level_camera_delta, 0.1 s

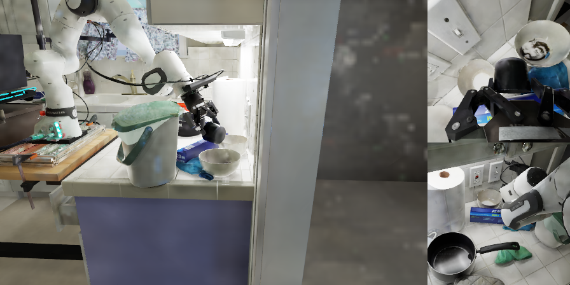R -8 277 976, 54 81 -24, -65 22 -72, 74. Camera 396, 0 32 95, 100 0 0

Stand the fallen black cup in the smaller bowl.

R499491520529539507460
